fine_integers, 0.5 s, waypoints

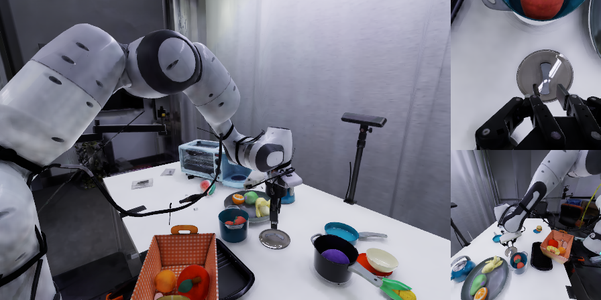R 663 66 72, -2 -1 -100, 80 60 -3, 32. Camera 121 -423 552, 55 79 -27, 82 -57 -3
66344,6623,7184,-13916,-27978,328,3233

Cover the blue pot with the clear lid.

67115,6680,2287,-14220,-27978,31,3181
